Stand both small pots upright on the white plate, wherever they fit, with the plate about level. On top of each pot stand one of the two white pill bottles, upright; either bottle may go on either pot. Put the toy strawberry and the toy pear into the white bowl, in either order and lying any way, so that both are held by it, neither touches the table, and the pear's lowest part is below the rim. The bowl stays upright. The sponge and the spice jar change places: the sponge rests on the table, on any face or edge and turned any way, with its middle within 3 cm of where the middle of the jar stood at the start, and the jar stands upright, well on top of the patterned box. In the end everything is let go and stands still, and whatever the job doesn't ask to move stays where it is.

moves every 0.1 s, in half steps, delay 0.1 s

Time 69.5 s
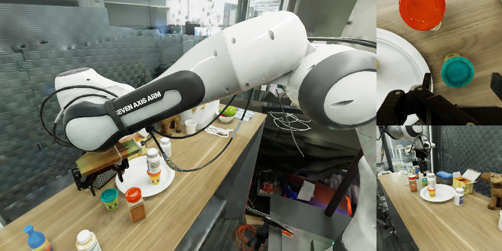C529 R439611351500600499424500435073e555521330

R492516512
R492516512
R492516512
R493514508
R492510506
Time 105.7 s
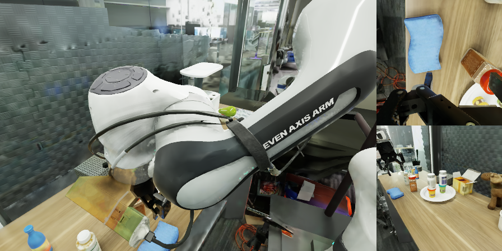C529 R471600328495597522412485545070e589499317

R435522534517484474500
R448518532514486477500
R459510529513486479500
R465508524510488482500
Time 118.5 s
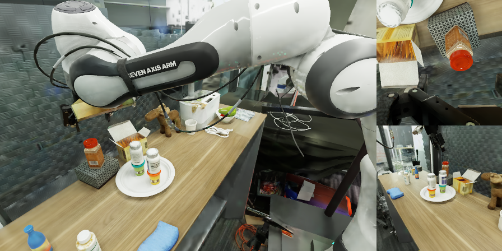C529 R424574380473591532425501433082e559518332

R494500505
R492500504
R493500502
R493500502
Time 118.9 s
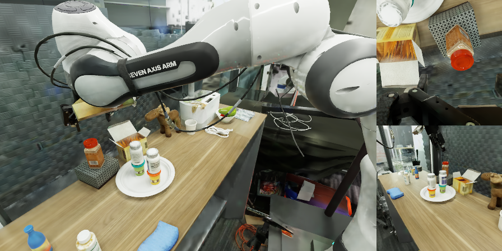C529 R424574381473591532425501433082e559518333

R494500500
R493500502
R493500502
R493500502
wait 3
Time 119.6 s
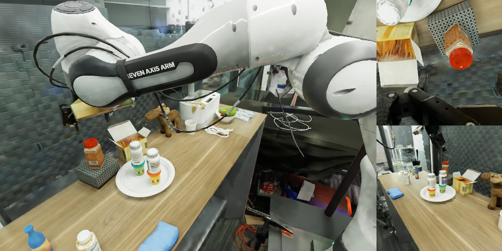C529 R423574381473591532425501434082e558519333

hold
hold
hold
hold
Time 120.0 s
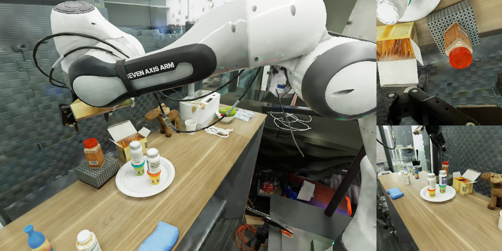C529 R423574381472591532425500434082e558519333

done
